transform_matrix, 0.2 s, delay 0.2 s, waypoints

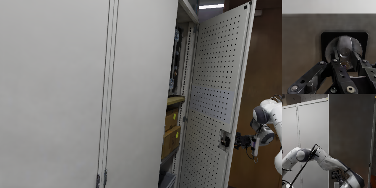R 465 -279 240, 36 93 -1, 1 1 100, 28. Camera -128 998 658, 80 -60 -11, -59 -80 9
matrix: -0.932 0.007 0.364 0.465 0.364 0.006 0.932 -0.279 0.004 1.000 -0.008 0.240; gripper: 0.028

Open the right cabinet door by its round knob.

matrix: -0.935 0.003 0.354 0.465 0.354 0.001 0.935 -0.279 0.002 1.000 -0.002 0.240; gripper: 0.042
